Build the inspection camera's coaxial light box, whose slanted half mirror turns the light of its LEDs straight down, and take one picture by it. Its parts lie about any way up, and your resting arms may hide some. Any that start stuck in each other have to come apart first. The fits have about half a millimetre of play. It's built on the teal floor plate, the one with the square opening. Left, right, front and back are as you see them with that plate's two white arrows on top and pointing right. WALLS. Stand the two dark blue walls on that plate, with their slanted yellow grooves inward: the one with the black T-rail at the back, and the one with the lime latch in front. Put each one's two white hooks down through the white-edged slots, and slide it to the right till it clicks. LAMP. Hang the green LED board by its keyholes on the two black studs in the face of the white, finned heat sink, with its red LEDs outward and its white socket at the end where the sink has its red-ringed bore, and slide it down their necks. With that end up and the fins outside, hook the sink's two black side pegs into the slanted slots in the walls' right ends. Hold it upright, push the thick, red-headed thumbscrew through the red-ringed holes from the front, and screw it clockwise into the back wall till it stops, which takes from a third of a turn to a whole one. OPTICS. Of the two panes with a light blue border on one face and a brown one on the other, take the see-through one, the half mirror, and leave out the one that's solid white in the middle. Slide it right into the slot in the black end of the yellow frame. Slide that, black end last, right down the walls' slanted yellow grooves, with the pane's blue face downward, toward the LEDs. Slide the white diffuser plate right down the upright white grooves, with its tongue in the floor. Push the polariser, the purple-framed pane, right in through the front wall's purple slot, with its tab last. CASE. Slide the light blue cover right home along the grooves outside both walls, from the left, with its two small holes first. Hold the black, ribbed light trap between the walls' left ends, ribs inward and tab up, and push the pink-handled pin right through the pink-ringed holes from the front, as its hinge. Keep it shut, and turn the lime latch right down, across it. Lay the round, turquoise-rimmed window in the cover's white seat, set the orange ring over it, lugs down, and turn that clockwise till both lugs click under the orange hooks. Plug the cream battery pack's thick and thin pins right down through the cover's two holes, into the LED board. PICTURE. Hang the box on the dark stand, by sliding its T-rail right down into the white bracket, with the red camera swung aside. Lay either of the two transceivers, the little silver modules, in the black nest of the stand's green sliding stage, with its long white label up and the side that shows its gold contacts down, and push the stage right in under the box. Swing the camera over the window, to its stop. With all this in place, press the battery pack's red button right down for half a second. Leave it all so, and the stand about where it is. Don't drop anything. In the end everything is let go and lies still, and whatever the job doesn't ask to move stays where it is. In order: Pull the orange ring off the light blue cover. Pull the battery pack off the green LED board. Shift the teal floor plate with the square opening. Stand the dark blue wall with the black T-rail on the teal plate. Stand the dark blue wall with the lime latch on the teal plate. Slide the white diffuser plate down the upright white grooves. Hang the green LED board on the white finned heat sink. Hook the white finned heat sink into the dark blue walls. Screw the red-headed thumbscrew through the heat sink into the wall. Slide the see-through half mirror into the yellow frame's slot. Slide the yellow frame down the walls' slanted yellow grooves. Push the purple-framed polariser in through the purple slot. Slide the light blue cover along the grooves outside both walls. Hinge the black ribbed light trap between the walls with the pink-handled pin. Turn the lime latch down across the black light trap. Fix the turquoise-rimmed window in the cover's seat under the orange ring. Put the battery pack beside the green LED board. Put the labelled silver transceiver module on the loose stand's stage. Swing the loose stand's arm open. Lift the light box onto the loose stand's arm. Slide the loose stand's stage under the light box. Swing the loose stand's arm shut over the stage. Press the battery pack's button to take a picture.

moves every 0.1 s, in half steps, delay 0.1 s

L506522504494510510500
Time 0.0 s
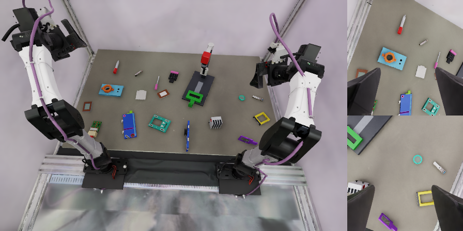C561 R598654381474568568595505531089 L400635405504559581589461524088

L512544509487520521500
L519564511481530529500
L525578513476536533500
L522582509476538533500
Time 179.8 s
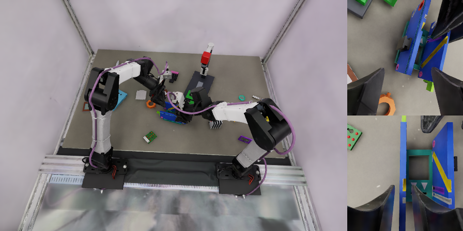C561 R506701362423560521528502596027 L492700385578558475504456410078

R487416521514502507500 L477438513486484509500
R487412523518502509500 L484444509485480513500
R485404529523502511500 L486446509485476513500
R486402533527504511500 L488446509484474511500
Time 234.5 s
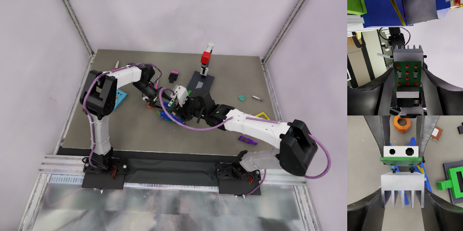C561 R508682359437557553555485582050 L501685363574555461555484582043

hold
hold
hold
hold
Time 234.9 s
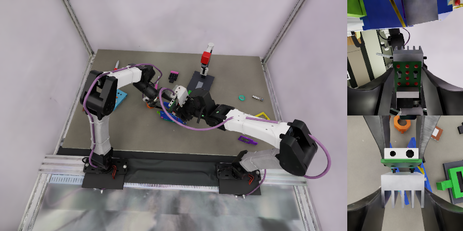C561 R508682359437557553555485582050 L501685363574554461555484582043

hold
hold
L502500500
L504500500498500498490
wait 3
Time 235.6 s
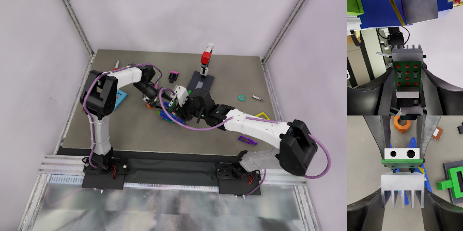C561 R508682359437557553555485582050 L502685363575553460555484582043

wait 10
L500506500
L498506500
L498506500
L498506500
L498506500
L498506500
L498506500
L498506500
L498506500
L498506500
L498506500
L500504500
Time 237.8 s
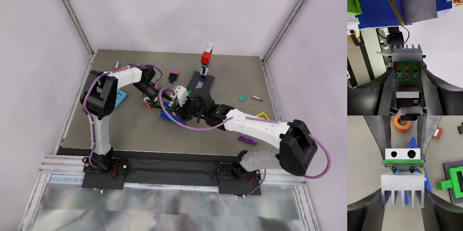C561 R508682359437557553555485582050 L502685363575553460555484582043

hold
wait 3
L502500498
L506502496
L506500496
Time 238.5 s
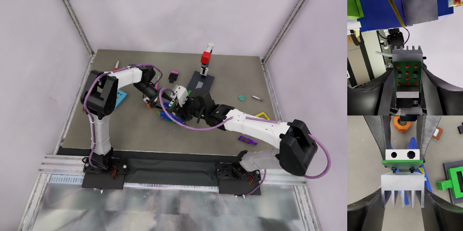C561 R508682359437557553555485582050 L502686363575553460555485582043

L506498498
L506496498
L506496498
L504494498
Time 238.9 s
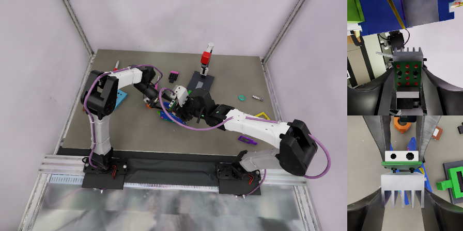C561 R508682359437557553555485582050 L502686363575553460555484582043

L504494498
L504494498
L504496498
L504496496
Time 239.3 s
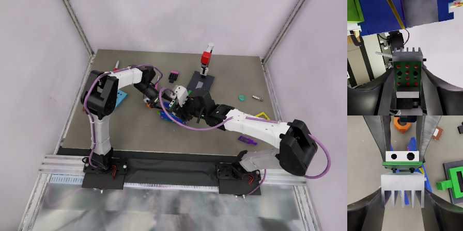C561 R508683359437557553555485582050 L502686363575553460554485583043

L504496498
L502496498
L502496498
L502496498
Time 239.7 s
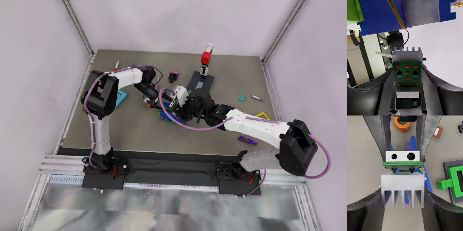C561 R509683358438558553555485582050 L503686363575553460554485583043

L502496498
L500496498
L500496498
L500496498
hold
L500496498
hold
L500496498
L502494498
L502492498
L502492496502502500490
L502492498
L502492498
L502492498
L502492498
L502492498
L502492498
L502494498
L502494498
L500496498
L496498502
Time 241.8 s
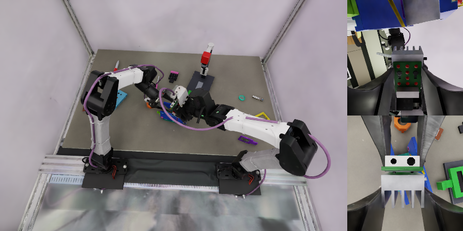C561 R509683359437557553555485582050 L503685362574554460556484582043

L496498502
L496498502
L496498502
L496498502
L496498502
L496498502
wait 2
L500500502504498504490
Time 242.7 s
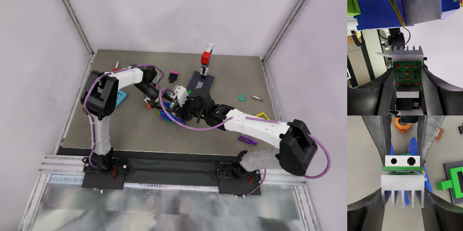C561 R508683358437557553555485582050 L503685362574554460555485582043

L500500500508496510490
L502502498513496515490
L504504498515494521490
R504506498 L506508496511496518490
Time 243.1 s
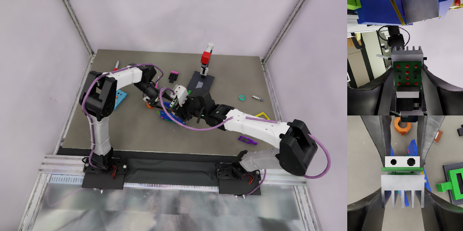C561 R507681359436555553555485582050 L502684363573558463555484582043

R506512496 L508512494507498512490
R508512494496500496490 L506518496502500508490
R508512496 L502522500500498506490
R506510496 L502526500
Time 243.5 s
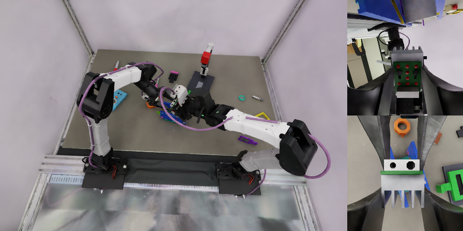C561 R508681359436555553555485582050 L502684362571561465555483582043

R506510496 L502530502
R506510494 L502534502
R506510496 L502536504
R506510496 L502540506
R504508496 L500542506
R504506496 L500542508
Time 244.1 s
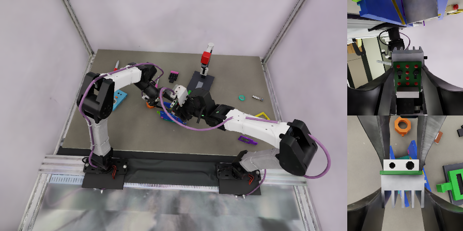C561 R508682359436556553555485582050 L502684362571561465555483582043

R502506496 L500540508
R504506498 L500540508500498506490
R502506496 L500540508500498506490
R502504498 L500540508500498506490
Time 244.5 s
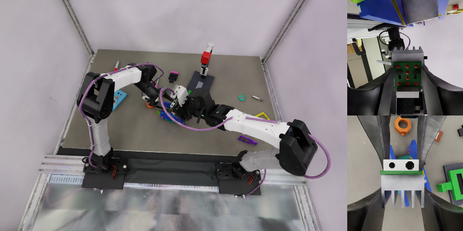C561 R508682359436556553555485582050 L503684362571561465555483582043

R502504498 L500538508500498506490
L498534508500498506490
L496528510500498508490
R496492502 L494522510502498508490
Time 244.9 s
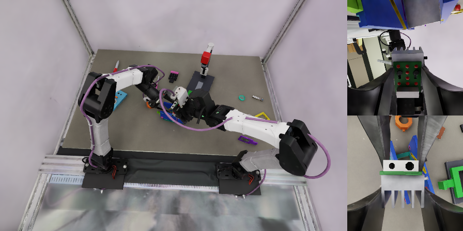C561 R509684358438558552555486582050 L504687361571560463556484582043

R494488504 L492518510502498508490
R494488504 L494512508504498508490
R494488504 L494508508504498506490
R494488504 L494506506504498506490
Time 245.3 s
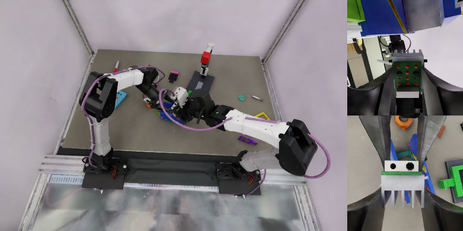C561 R509684358438559552555485582050 L504688361571560463556485582043

R494488504 L494506506504498506490
R496488504 L494506506504498504490
R496488504 L494506506504500504490
R496488504 L494506506
R494488504 L494506506
R494488504 L494506506
R496490504 L494506506
R496490504 L496506504
R496490504 L496504504
R494490504 L496504506
R498494502 L496506504504498506490
R500498500 L500508504506498508490
L500510504506498508490
L498512506506498508490
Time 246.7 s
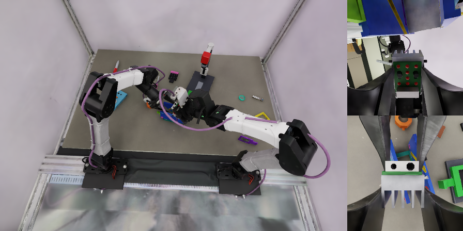C561 R509684358438558552555485582050 L504689362570562464555485582043

L500510502504500504490
L500512502
L500514504
L500516504
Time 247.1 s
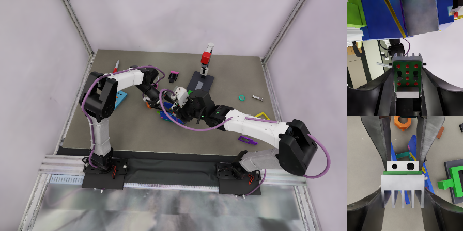C561 R509684358438558553556485582050 L503689362570563465555485582043

L502516504
L502514504
R502500496 L502514504
R502498496 L502514504
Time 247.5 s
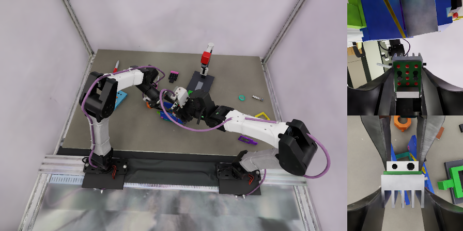C561 R509684358437557553556485582050 L503689363570563465555485582043

L502514504
L500514504
L500514504
L500514504
L500514504
L500514504
L500514504
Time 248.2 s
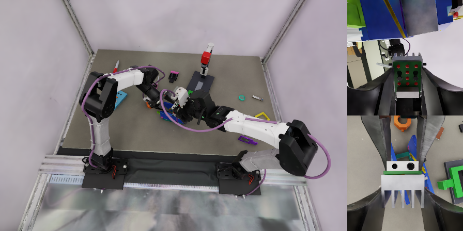C561 R509684358437557553556485582050 L504689362570562465555484582043

L500516504
L500516504
L498516506502500504516
L498516506502500504516
L498516506502500504514
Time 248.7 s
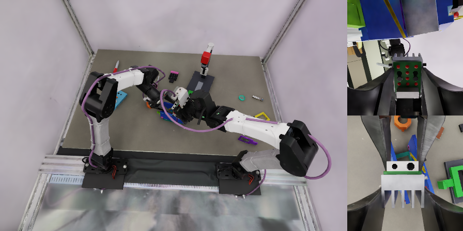C561 R509682358436555553555485582050 L502693364566568468556484582057

R500516504 L510490492494502490500
R500528506496502492490 L517472481491504484500
R502528506496504492490 L517468479489504484500
R502520506498504494490 L517468479489504484500
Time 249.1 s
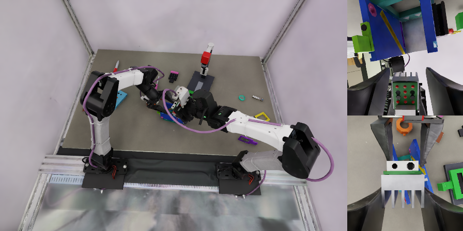C561 R509683357435556552554486583050 L501695366564570470555485582058

R502508506 L515470481491502484500
R502500504 L513474485493502486500
R502500504 L509478488494502490500
L508482492498502492500
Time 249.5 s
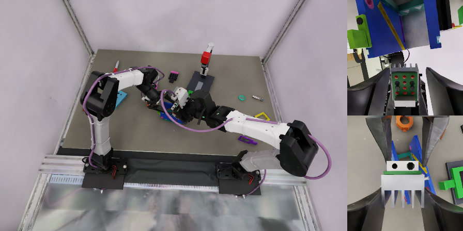C561 R509684358437557552555485582050 L503693364568566467555485582058

L504486496
L502492498
L500494500
L498496500
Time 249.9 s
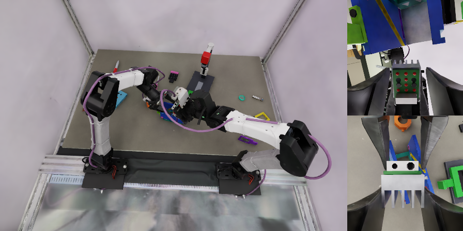C561 R509684358437557553555485582050 L503692364569564466555484582058

L498496500
L498496500
L498496500
hold
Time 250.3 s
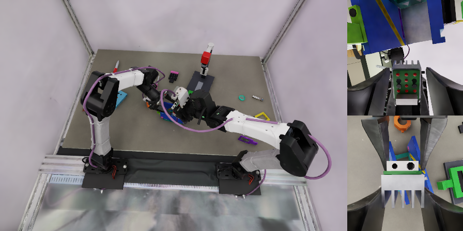C561 R509683358437556553556485582050 L503692364569564466555484582058

hold
hold
hold
L498504500
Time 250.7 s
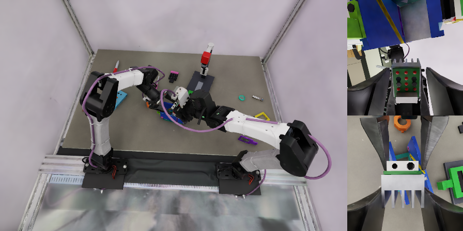C561 R509683358437556553556485582050 L503691364569564467555484582058

R502502498498498498490 L482498511
R506502500496496496490 L467492520
R508500500496494494490 L457484528504504500500
R512498501496494492490 L454478538510506496500
R516494501496490490490 L464482536520514491500
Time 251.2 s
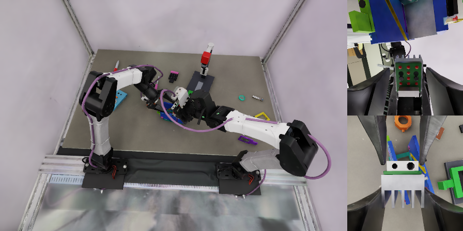C561 R509684358437558552555485582050 L499688366569564466556483581058

R516490503496490490490 L475492525525522487500
R516484505496488490490 L487500515529530485500
R516482503494486490490 L491502516533532482500
R520484503492484490490 L491506520535534480500
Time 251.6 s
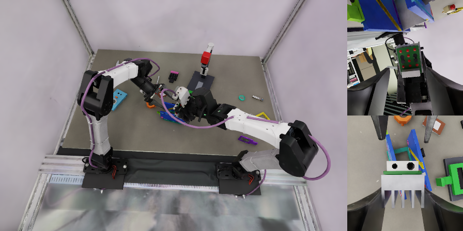C561 R512684359438561549552485584050 L497684368570564468562467571058

R524486503492482490490 L491508520535534480500
R530488499490480490490 L493506522535534478500
R534488496488478491490 L493506522537534476500
R538488494488476493490 L493504524537534476500
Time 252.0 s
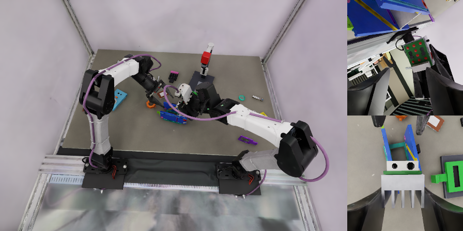C561 R516683361438565544547486587050 L497682369570564468569450552058

R540490494486474493490 L493504524537534476500
R542496492486474497490 L493506526537534476500
R542498490484472499490 L493506524537534474500
R542500490484472501490 L493508524537534474500
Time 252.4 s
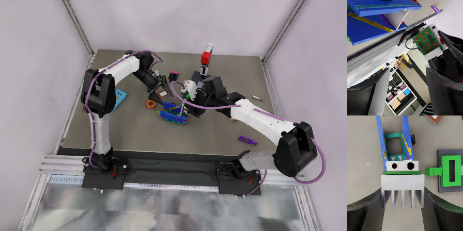C561 R524683363437569537542489590050 L496680371571563469570435529058

R540500490482470503490 L493508526537534474500
R533508488486472507490 L493508526539532474500
R527518483486474509490 L495510528539532474500
R523528477488476511490 L495512526539532474500
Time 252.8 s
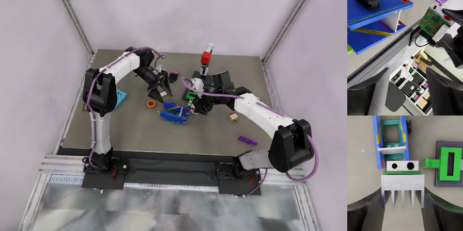C561 R531685366435570529536494593050 L496679372572562469566425504058

R521536475488476511490 L495510530541532474500
R519548469486480511490 L495512530541532474500
R514552467486482511490 L495514530541532474500
R504548466488484511490 L495518530541532474500
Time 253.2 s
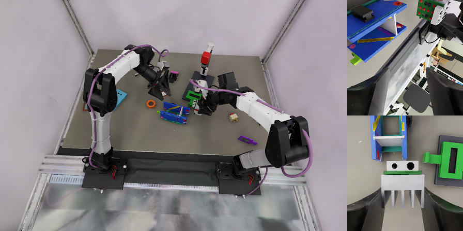C561 R535691365432569524531498595050 L495678374574561470557420479058

R497542470492486510490 L496520532541532474500
R493538474494488510490 L496520532541532474500
R493538476494490510490 L496522534543532474500
R489534480494492510490 L496522534543532474500
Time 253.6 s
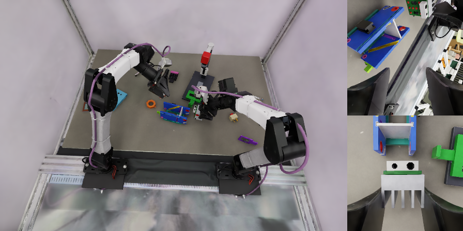C561 R536699363431569520528500596050 L494679377575559470542423452058

R487530483496492510490 L496524532543532474500
R477524485496492508490 L498526534543532472500
R469518485496492508490 L498528534545532472500
R465516488494494508490 L498532534545532472500
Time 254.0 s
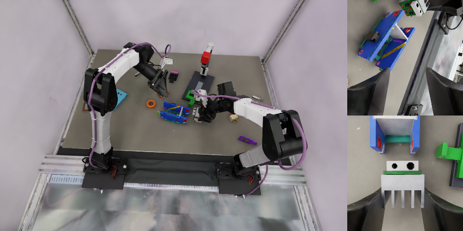C561 R535703363430568521527498596050 L494680378576558470528430434058

R465514486492494508490 L498536534545530474500
R475512483490496506490 L496540532545530474500
R485508483490498504490 L495544530545530474500
R491506480490498504490 L495544530547530472500
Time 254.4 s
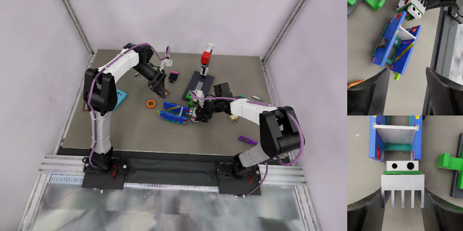C561 R531704364428567521526498597050 L493683380576557469511442419058

R493504478490498504490 L495542530549530470500
R495506476490498502490 L497542528551530470500
R495506474488498503490 L497540528553530469500
R495506476490498502490 L499536526555528469500
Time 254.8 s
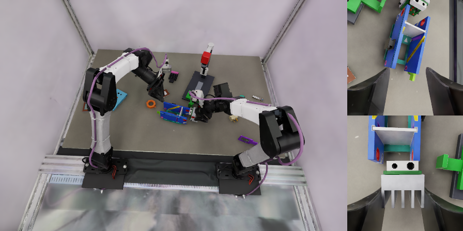C561 R531704364428567520526499597050 L492691380577556468491459409058

R495502482492498502490 L499528524553524469500
R497502484492498502490 L499518526547520472500
R497498488494498502490 L501508528541516474500
R498498492 L503504528537514476500
